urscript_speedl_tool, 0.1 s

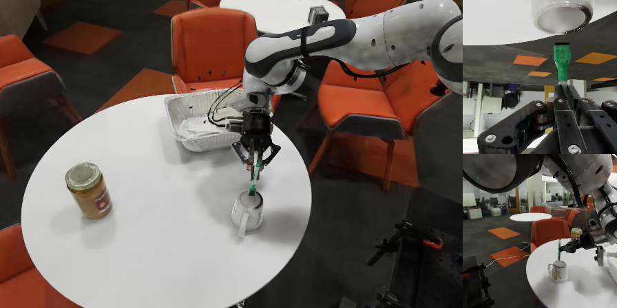R 101 585 499, -3 50 -87, 100 0 -3, 9. Camera 769, 5 71 70, 100 -7 0

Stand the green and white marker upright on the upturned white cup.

speedl(in_tool([0.000, 0.000, 0.000, 0.00, 0.00, 0.00]), a=5)
rq_move(255)
